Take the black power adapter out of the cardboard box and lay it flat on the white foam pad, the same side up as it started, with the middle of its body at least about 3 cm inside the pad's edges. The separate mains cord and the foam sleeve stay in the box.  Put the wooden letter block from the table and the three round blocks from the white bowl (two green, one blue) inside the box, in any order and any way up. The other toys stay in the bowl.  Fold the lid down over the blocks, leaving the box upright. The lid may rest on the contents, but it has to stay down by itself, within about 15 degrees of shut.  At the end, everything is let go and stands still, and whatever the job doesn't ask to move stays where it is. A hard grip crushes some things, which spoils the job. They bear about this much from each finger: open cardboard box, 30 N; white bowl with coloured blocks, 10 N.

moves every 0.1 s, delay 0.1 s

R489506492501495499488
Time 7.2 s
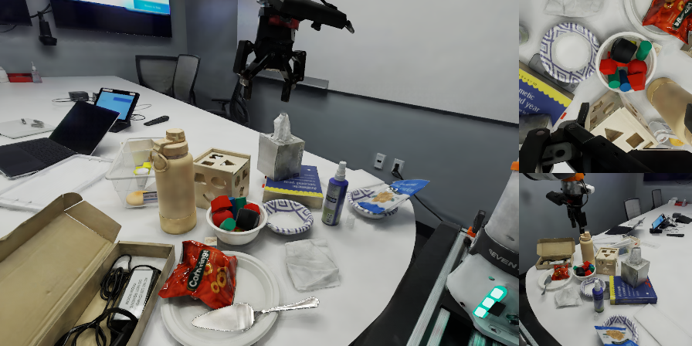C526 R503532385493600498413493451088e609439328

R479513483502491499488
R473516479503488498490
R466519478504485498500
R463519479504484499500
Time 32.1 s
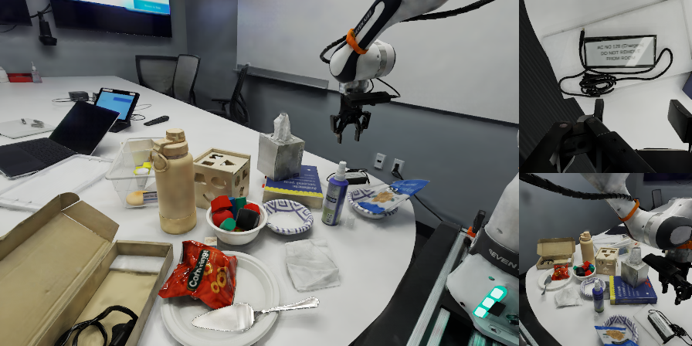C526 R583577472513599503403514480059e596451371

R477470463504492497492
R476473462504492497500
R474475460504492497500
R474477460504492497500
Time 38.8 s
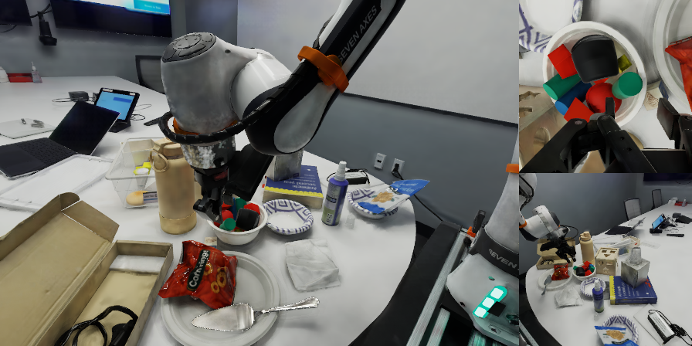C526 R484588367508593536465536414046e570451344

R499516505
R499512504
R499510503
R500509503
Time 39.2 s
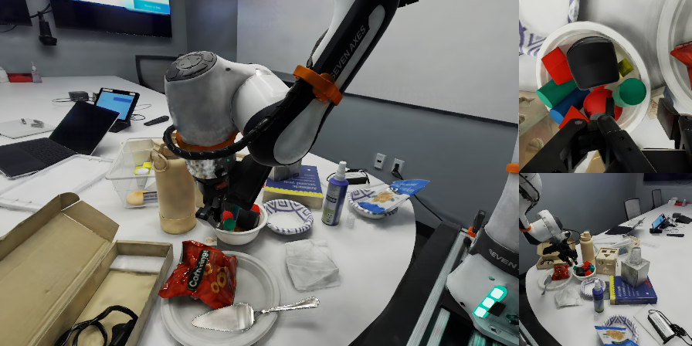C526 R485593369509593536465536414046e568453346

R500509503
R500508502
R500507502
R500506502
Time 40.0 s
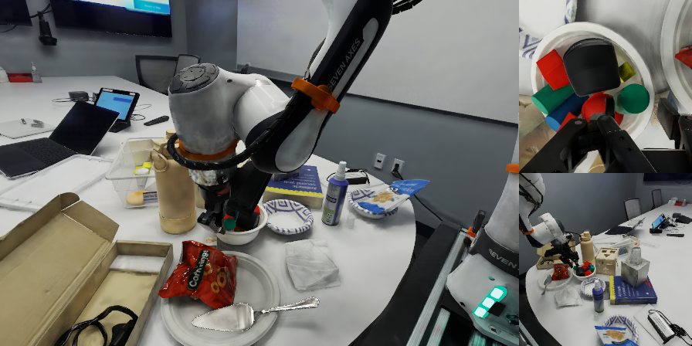C526 R485597370509593536465536414046e566455347

hold
R499501500500500500460
R500501500500500500460
R500501500500500500460
R500500500500500500467
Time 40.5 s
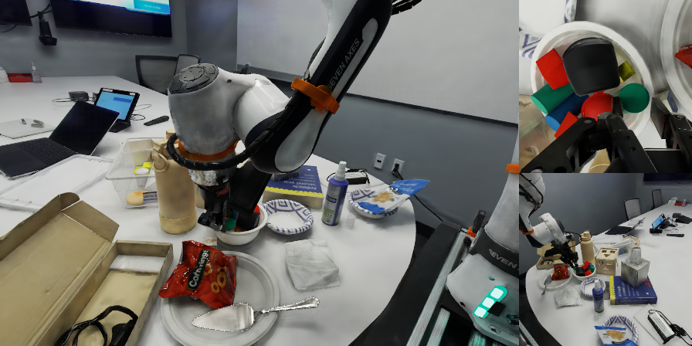C526 R485597370509593536465536414031e566455347

R500500500500500500472
R500500500500500500472
R500500500500500500472
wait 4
R500494500
R500488500
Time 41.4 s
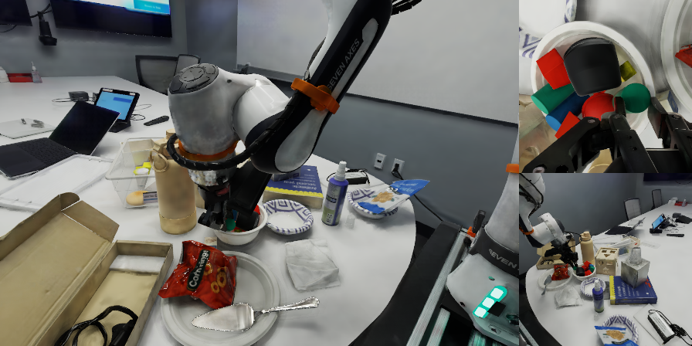C526 R485597370509593536465536414028e566455347

R500483500
R501477499
R503467498
R506459498
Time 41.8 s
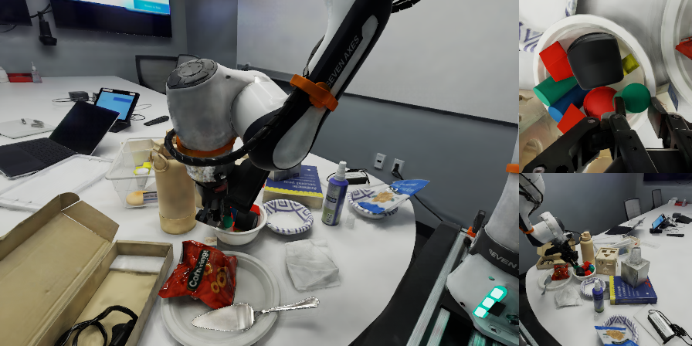C526 R483595370507593536464536414028e567454347

R501460492499506499490
R495464487499511501490
R486477480498517503490
R479489475498522504490
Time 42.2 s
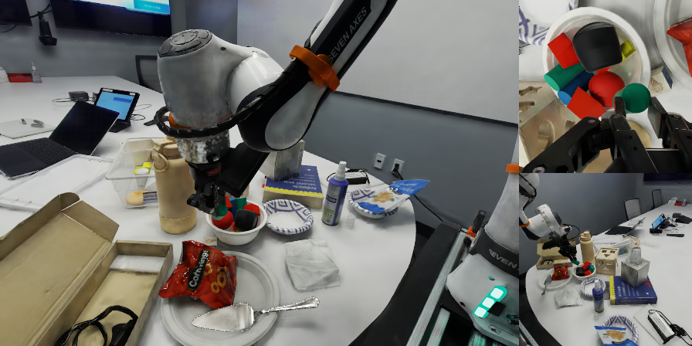C526 R480586369506593536457534416028e569452345

R475498472498525505490
R472505471497527505490
R471508472497527506490
R471509474497528506490
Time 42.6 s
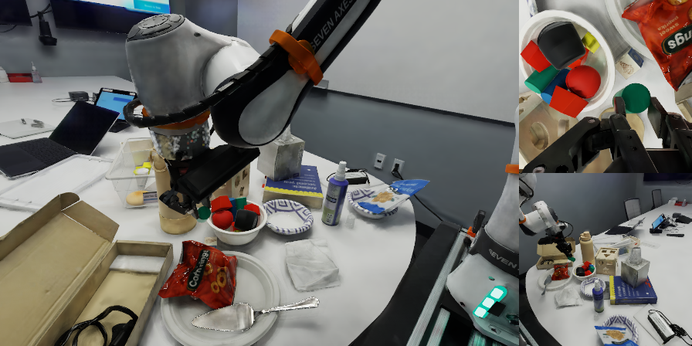C526 R471584361505594533436528428028e566454343

R471508475497528506490
R471507476497528505490
R470506476497528505490
R470505476497528506490
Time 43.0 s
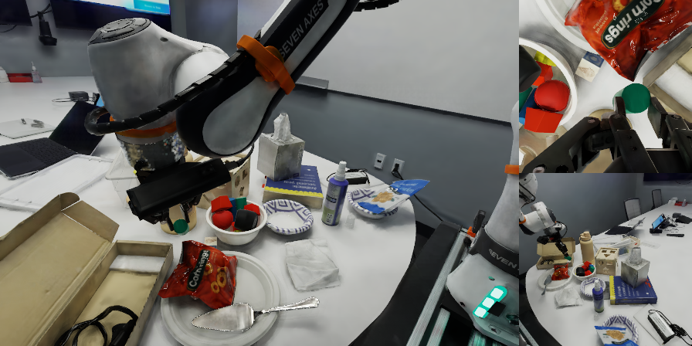C526 R461587354504595530417520447028e559459342

R470505476497528506490
R471505476497527506490
R470506475497526505490
R471506476497523504490
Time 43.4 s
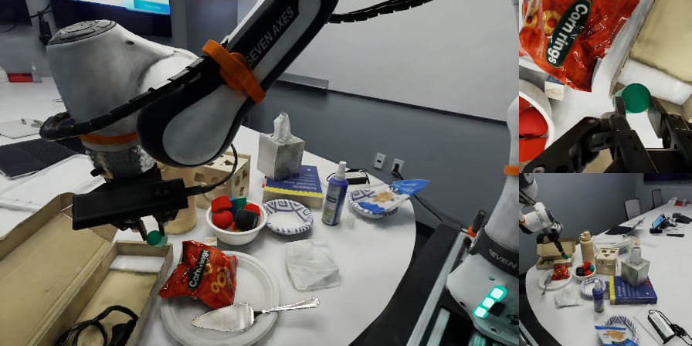C526 R451589347501596527405510471028e553464341

R477504480497518502490
R481504484498515501490
R485502487498513500490
R487501488498511500490
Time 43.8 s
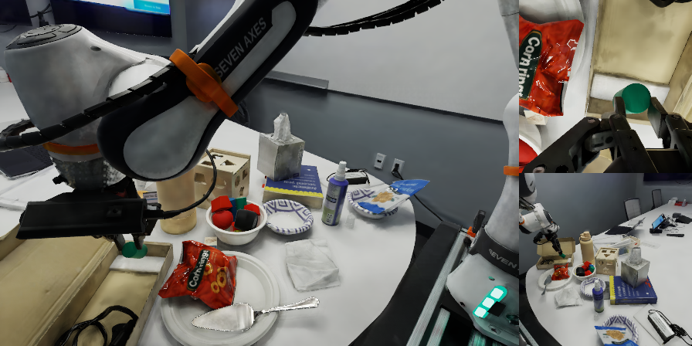C526 R443591341500597525401503487028e549470338

R490500489498510499490
R492500490498508499490
R494500491498507498490
R496500492498507498490
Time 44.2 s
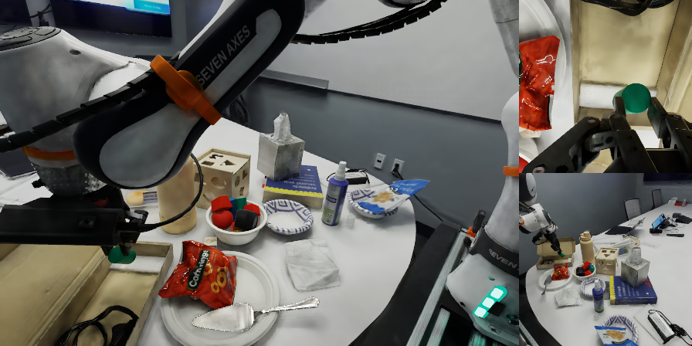C526 R439592338499597525400500495028e546473337

R496499492498507498490
R497499492498506498490
R499498493498505498490
R501498495498504497490
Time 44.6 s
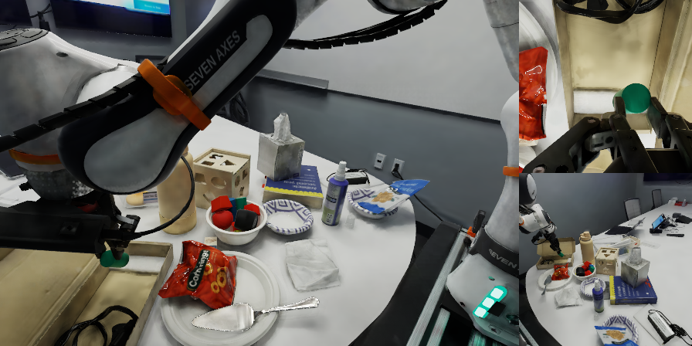C526 R436592337499597525400499500028e544475336

R504498497498503497490
R505497497498502497490
R505497497498502497490
R505497497498502497490
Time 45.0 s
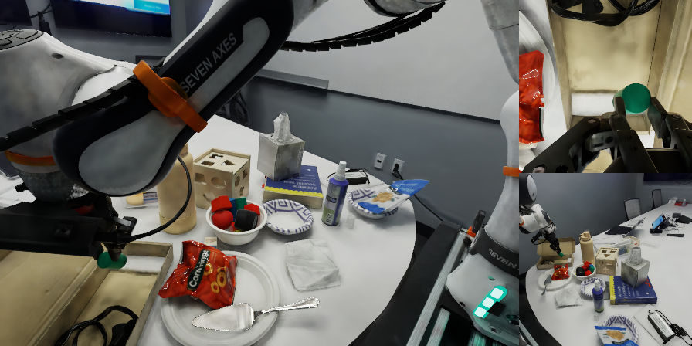C526 R435592336499597525400498502028e544476336

R504497498498501497490
R503498499
R502499500
hold
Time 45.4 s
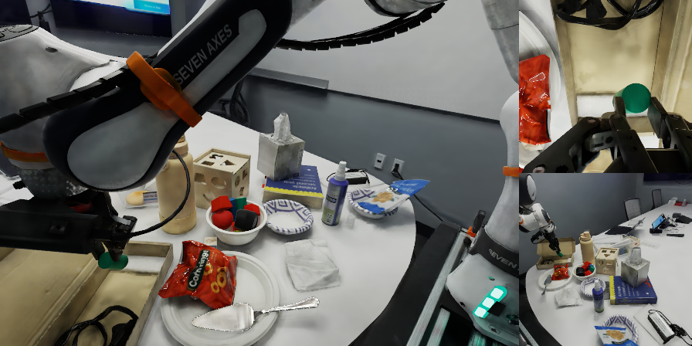C526 R436592335501597523400500504028e544476335

hold
hold
hold
hold
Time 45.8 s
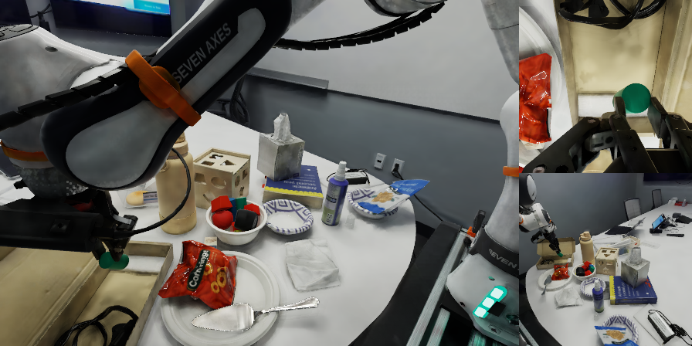C526 R437592336502597523400501503028e544476335

hold
R497509501
R495517502501500500490
R495517502
R494520501
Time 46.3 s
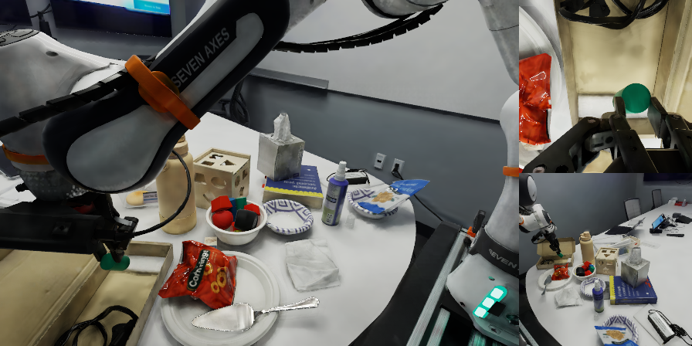C526 R437594336503597523400502503028e543477335

R493519501
R492516501
R492515501
R492513500501500503490
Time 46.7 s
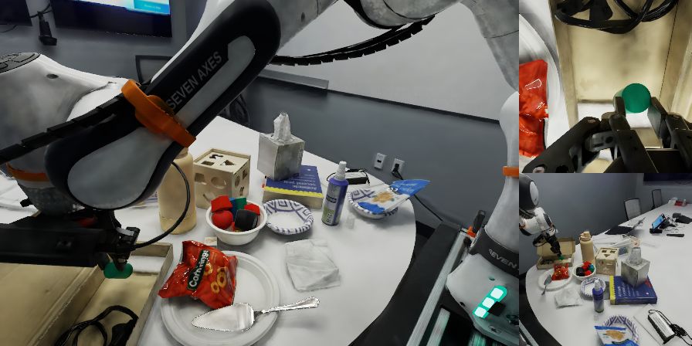C526 R437599336504597523400504503028e541480335

R492512500501500503490
R492510500501500503490
R491510500501500503490
R491510500501500504490
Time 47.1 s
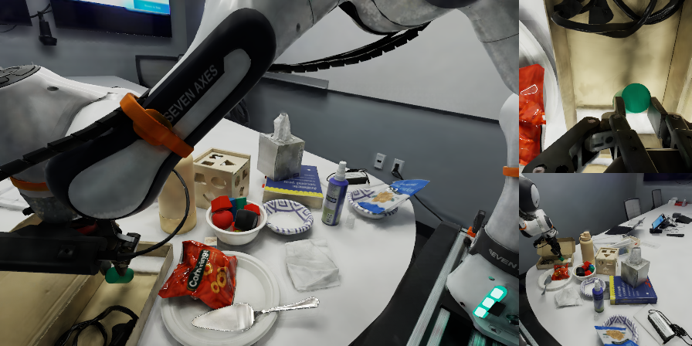C526 R437602336505597523400505503028e540482335

R492509500501500504490
R492507501501500504490
R492505501501500504490
R492503501501500504490
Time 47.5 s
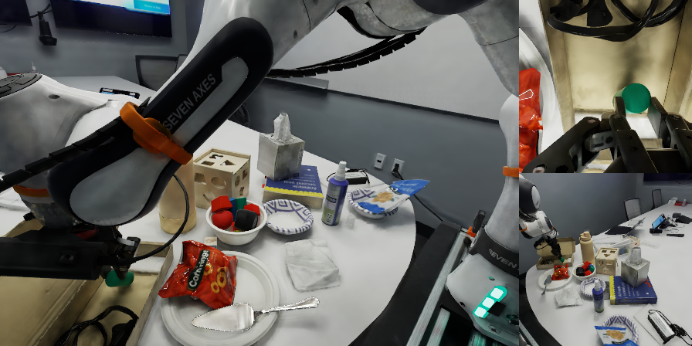C526 R437604336505597523400504503028e540483335

R493502500501500504490
R493502500501500503490
R493502500502500503490
R494502501502500503490
R496502501
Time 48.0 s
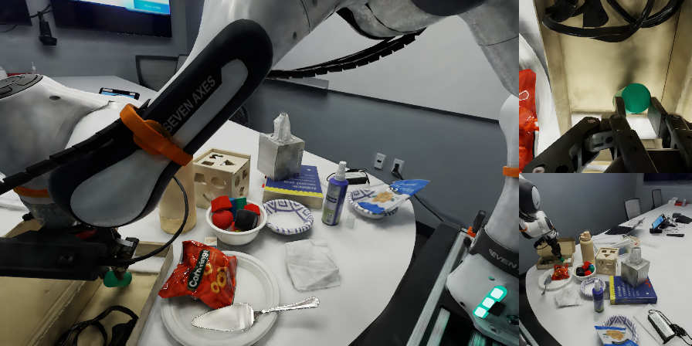C526 R436604336504597523400503502028e540483335

R498501501
hold
hold
hold
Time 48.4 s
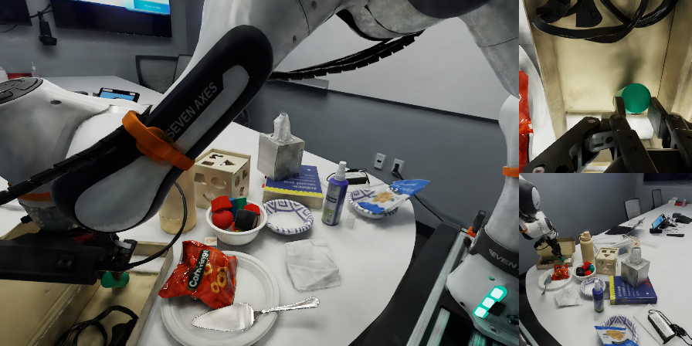C526 R435604336502597524400501503028e539483335

hold
hold
R501500500500500500514
R501500500500500500512
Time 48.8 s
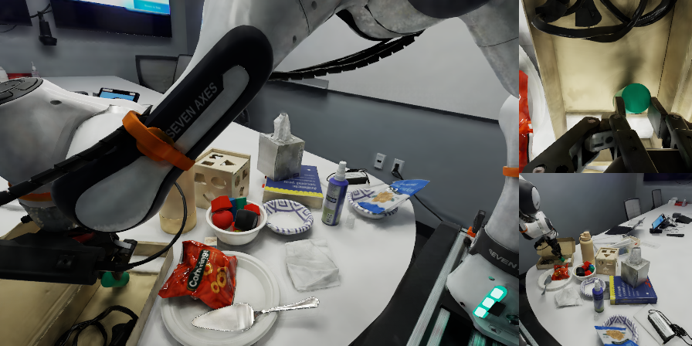C526 R435604336502597525400501503028e539483335

R501500500500500500512
R501500500500500500505
hold
hold
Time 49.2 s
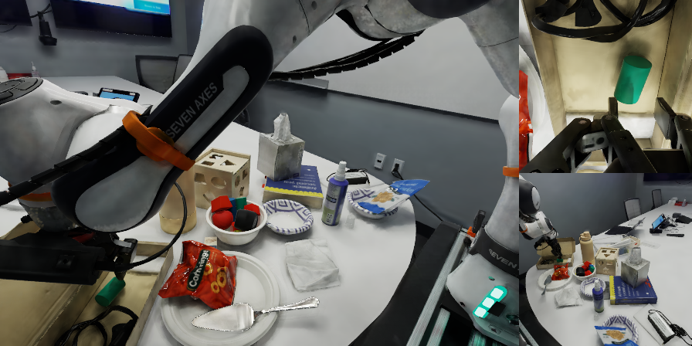C526 R435604336502597525400501503040e539483335

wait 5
R501488498
R501477496
R505467498500500500510
R510460500501500499510
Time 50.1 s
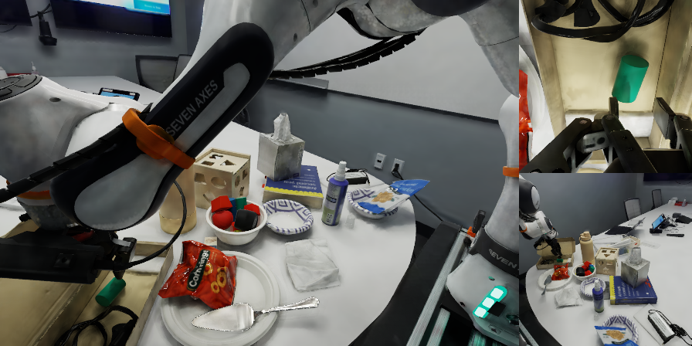C526 R434602336501597525400500503040e540482334

R526467509503501497508
R540476517505502495500
R548484524506503495500
R553489528508503495500
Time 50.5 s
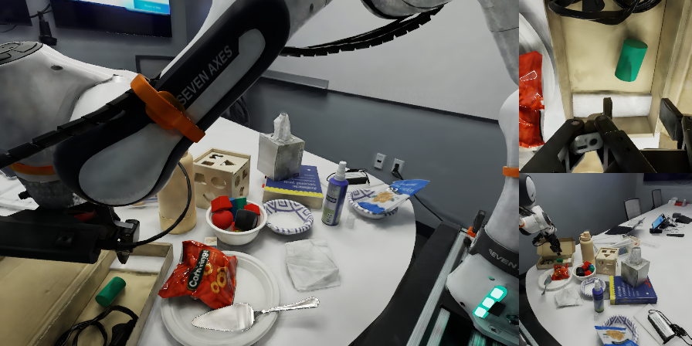C526 R437595338500596527400500503050e544476334

R553491529508503495500
R552492528508503496500
R550493527508502497500
R549494526508502497500
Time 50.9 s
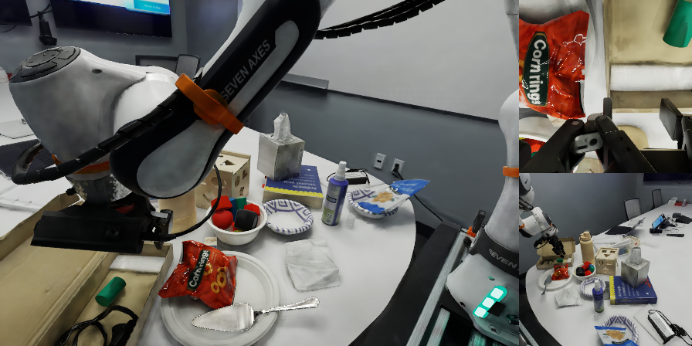C526 R450594348506593535400504507050e549469335

R547495524508502498500
R534495516505501499500
R529498513504501499500
R525501511503501499500
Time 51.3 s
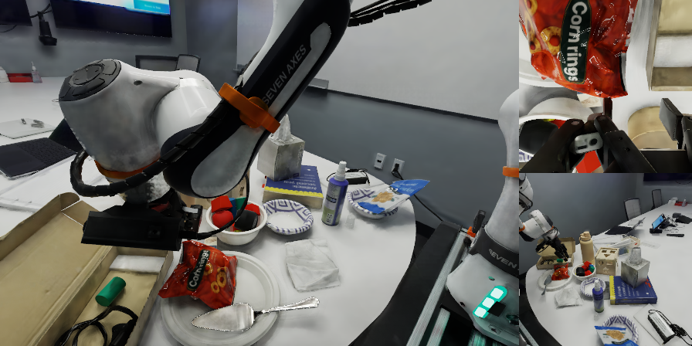C526 R462595355509590542401506510050e553464335

R523503511503500499500
R520503510
R517502509502500500500
R514500507
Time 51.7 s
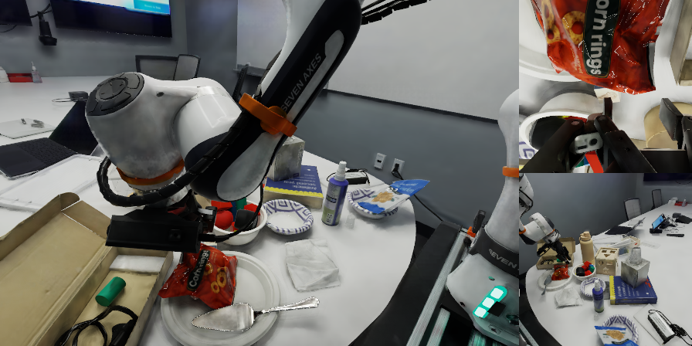C526 R468597359511589545401507511050e555462335

R512498505502500500500
R509497503
R508497503
R507498503
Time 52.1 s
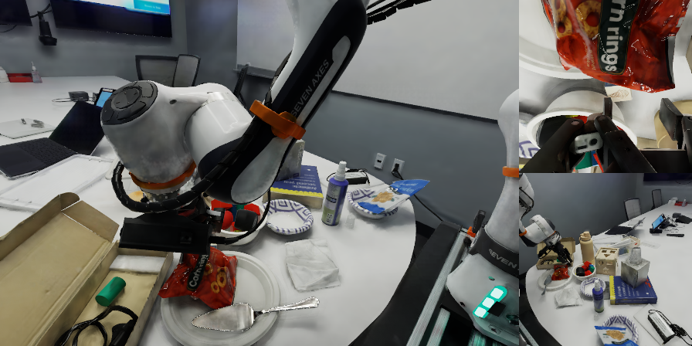C526 R472598361511588546401507511050e555462335

R508498504501500500500
R506497503
R504496501
R501495500
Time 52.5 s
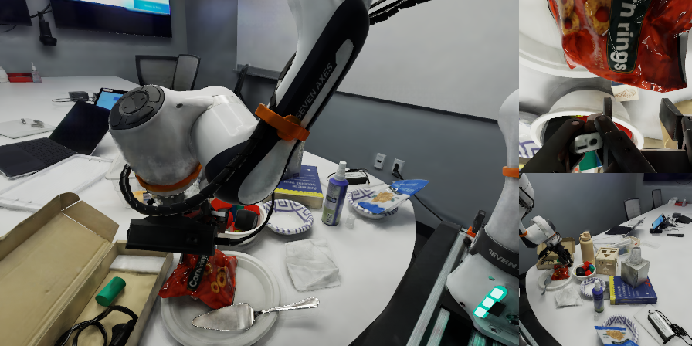C526 R473599363512588546401507512050e556461335

R501495499
R500495499
R501496500
R501498500
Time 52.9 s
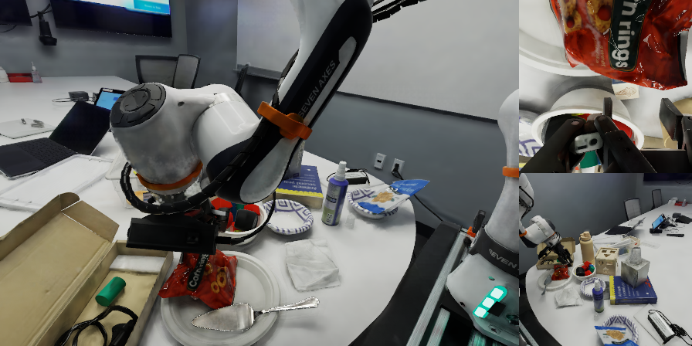C526 R474598362511588547401507512050e556461335

hold
hold
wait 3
R499509504500499501500
R500516509
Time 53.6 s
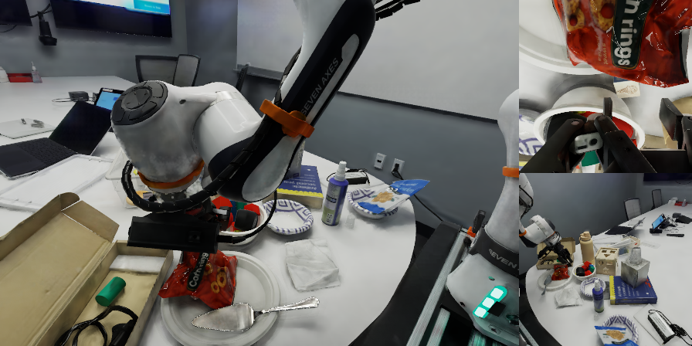C526 R474598362511588547401506511050e557460335

R501523511
R500525511
R499523508
R498521507
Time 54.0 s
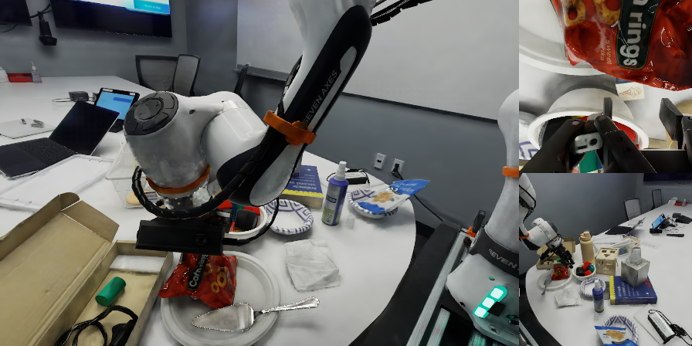C526 R475602365510588547401506510050e556461336

R497518506
R497516507
R497516507
R497515507
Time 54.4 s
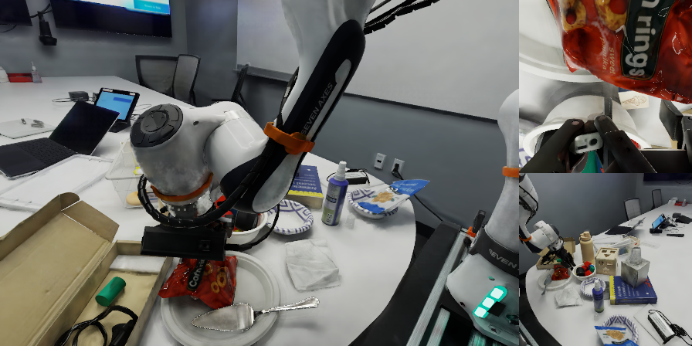C526 R476606367510588547401506510050e554463336

R496514506
R496513505
R496512505
R495510504
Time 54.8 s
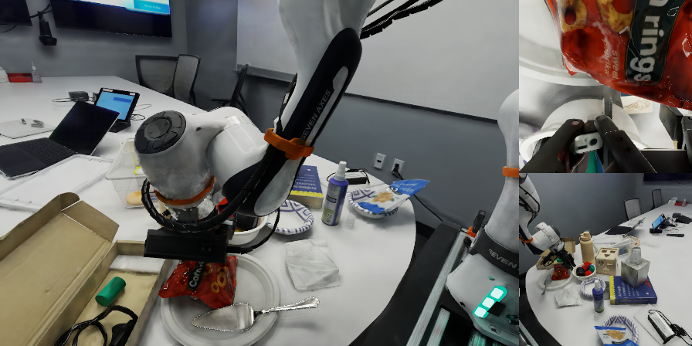C526 R476608368510588547401506510050e553464336

R495509504
R494507503
R494507503
R494507503
R494507503
R494506502
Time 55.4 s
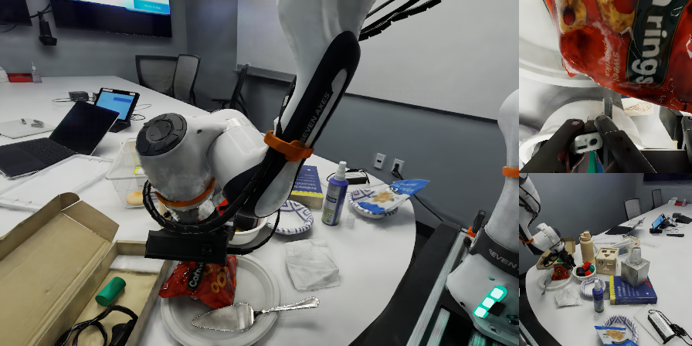C526 R476609368510588547401506510050e553465337

R495505502
R497503500
R498501499
R499500498
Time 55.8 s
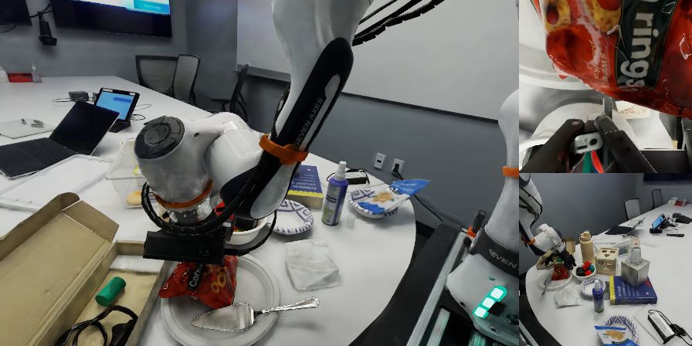C526 R475610369510588547401506511050e551466337

R500499498
R501499499
R502499500
R502499500
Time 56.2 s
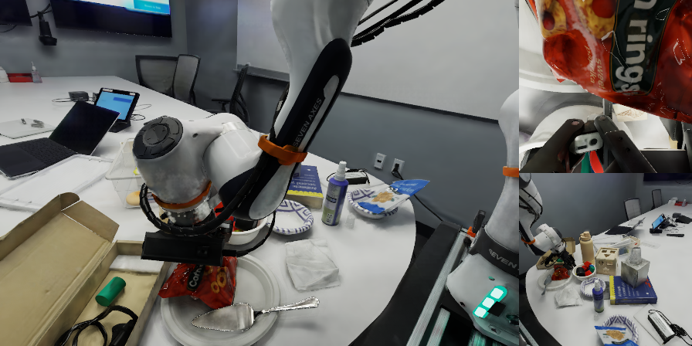C526 R474610368510588547401505511050e551466337

R502499500
R502499500
R502499500
R502499500
R502499500500500500460
R502499500500500500460
R502499500500500500460
R502499500500500500463
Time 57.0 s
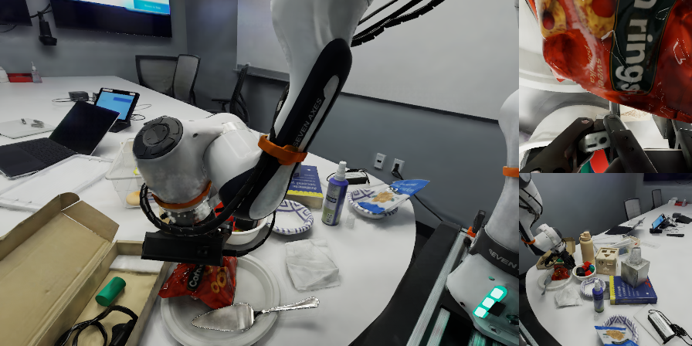C526 R474610369510588547401505511033e551466337

R502499500499500500471
R502499500499500500471
R502499500499500500471
R502499500
